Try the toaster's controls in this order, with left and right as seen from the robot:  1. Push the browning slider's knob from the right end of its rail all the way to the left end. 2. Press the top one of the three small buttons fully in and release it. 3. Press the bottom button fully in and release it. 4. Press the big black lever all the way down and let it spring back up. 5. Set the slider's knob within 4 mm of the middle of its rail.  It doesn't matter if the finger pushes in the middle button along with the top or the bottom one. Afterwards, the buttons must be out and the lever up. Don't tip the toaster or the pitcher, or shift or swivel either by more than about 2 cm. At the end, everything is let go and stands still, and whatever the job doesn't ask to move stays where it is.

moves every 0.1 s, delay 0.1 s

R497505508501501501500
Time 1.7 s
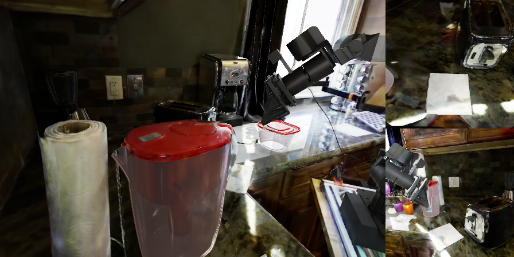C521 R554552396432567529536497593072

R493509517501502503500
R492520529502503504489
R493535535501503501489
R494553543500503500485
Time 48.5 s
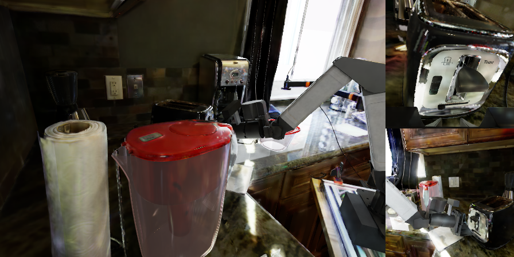C521 R525591438426533559555477581028

R496504499
R498502500
hold
hold
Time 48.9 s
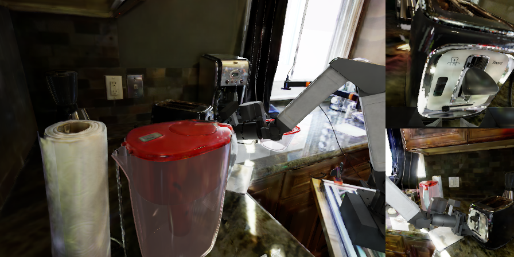C521 R524592437426533558554477581028

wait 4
R497500500
R493500500500499501500
R490500500
R489500500501498501500
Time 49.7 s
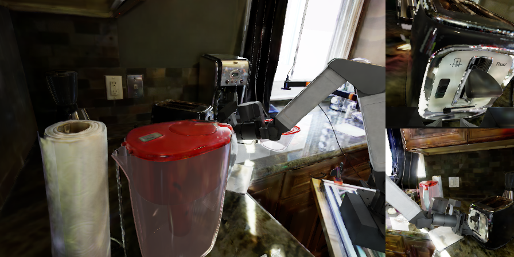C521 R522592437426534558553477581028

R489499500
R490498500
R493498500
R494498500
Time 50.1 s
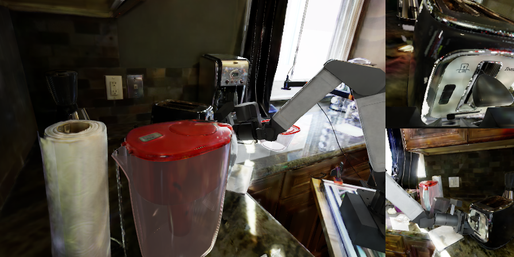C521 R520593437426533558553477582028

R495498501501499501481
R495498501500499501481
R497497503501500501492
R497497501
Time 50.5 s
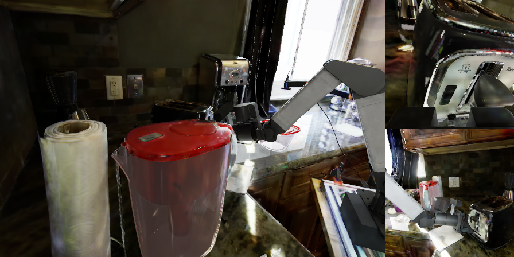C521 R520593437426533559554476581009

R503498503
R510497506
R510498508500497502500
R511498511
R509498511
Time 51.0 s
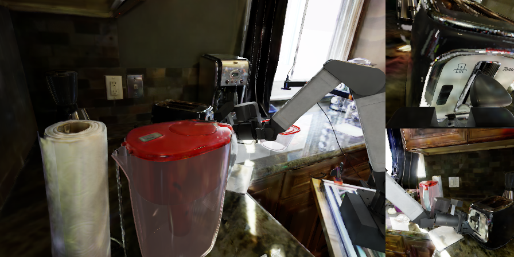C521 R520593439425533557553478582009

R507498511
R506498509
R505498509
R505498509
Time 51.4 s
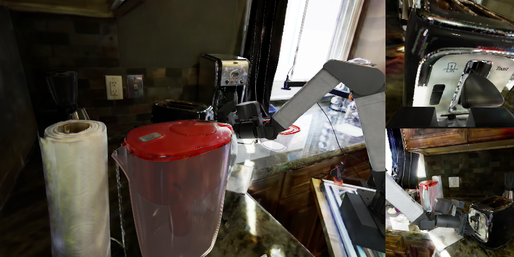C521 R521593440424533556552479583009

R505498508
R505498508
R504498507
R504498507
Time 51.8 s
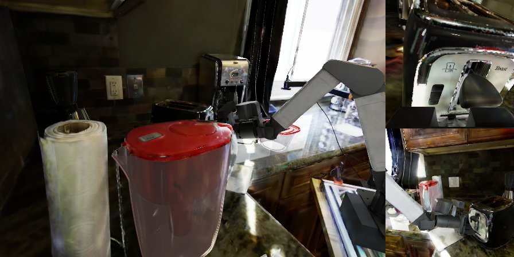C521 R521593440424533556552479583009

R504498506
R503498504
R502498502
R502498502
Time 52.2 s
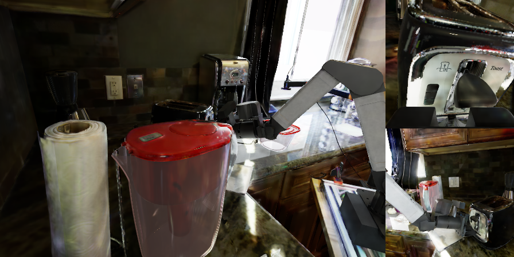C521 R521593441424533556551478583009

R502498501
R502499501
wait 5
R502499499500501500507
R503499499500501499507
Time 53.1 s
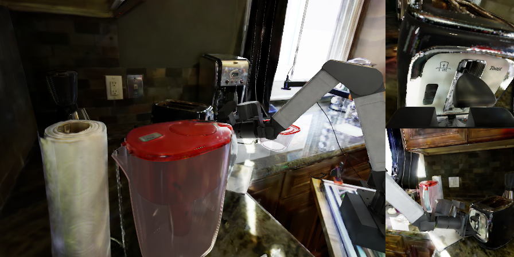C521 R522593442424532556551478583010

R509499497499501499514
R513501493498501498509
R519499490498501498520
R522493488499501499514
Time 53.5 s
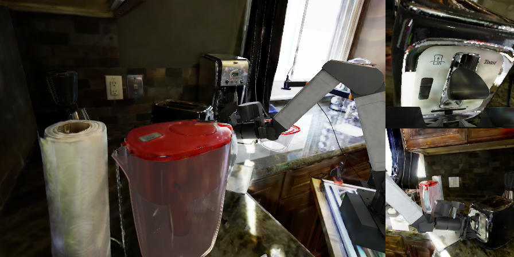C521 R525594442425534557553477582031

R522484487500500501540
R522479487500500502532
R517476487501500503521
R512476486501499503500
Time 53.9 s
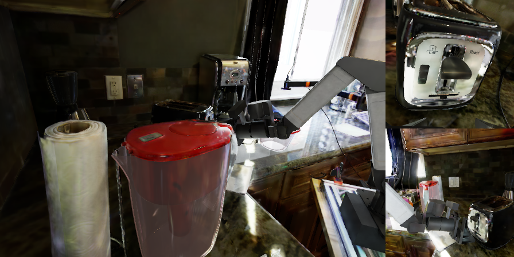C521 R532590440426533559554477581074

R507486488
R504494490
R502501491
R502502491
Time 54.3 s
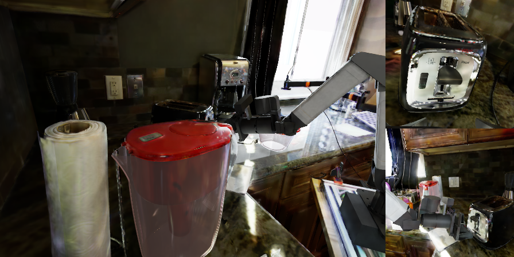C521 R533585439425529559555477580074

R502502492
R502502492
R501501492
R499500494
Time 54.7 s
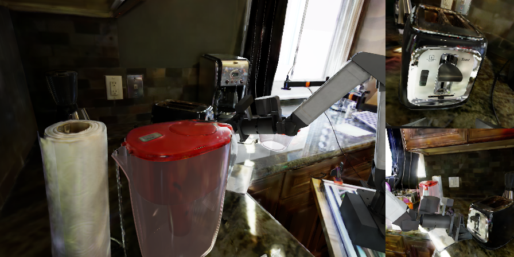C521 R534585438425530559555477581074

R499500496
R499500497
R499501497
R499500498
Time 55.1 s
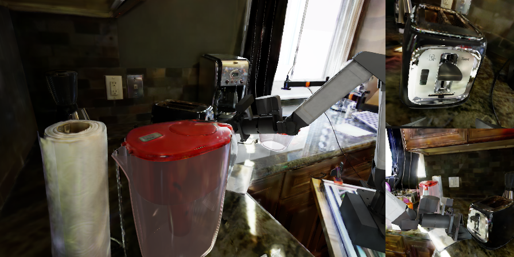C521 R535585438425531559554477581074

R499500498
hold
hold
hold
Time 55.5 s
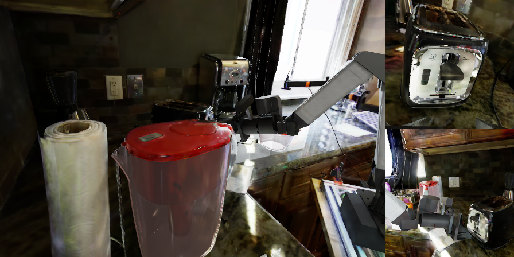C521 R535585437425531559554477581074

hold
hold
hold
hold
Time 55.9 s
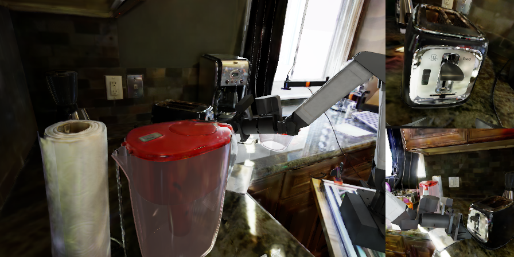C521 R535585437425531559554477581074

hold
hold
hold
hold
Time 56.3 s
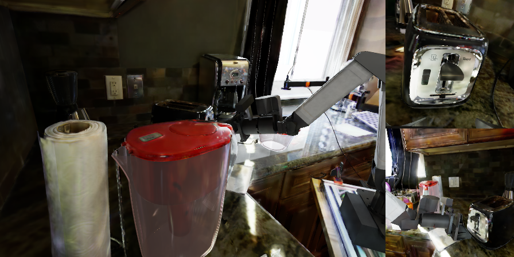C521 R535585437425531559554478581074

hold
hold
hold
hold
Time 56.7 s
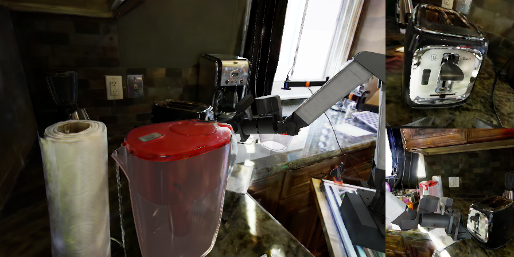C521 R535585437425531559554478581074

done
